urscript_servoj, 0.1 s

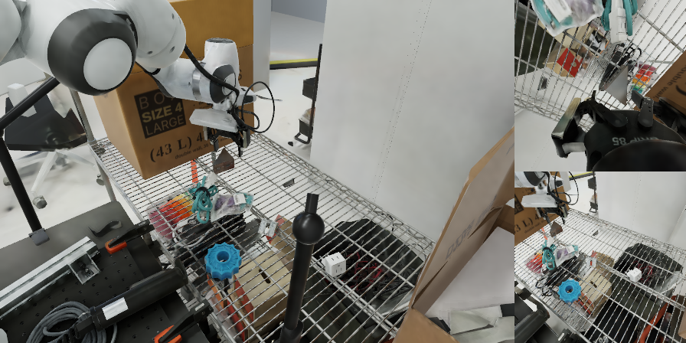R joints 11 59 17 -75 -20 133 1, 676 307 55, 1 1 -100, -57 82 1, 80. Camera 253 -435 626, 47 64 -61, 81 -59 0
servoj([0.1965, 1.0377, 0.3050, -1.3096, -0.3468, 2.3264, 0.0192])
rq_move(25)

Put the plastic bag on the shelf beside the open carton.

servoj([0.1504, 0.8081, 0.2420, -1.6663, -0.3011, 2.5015, 0.3374])
rq_move(22)
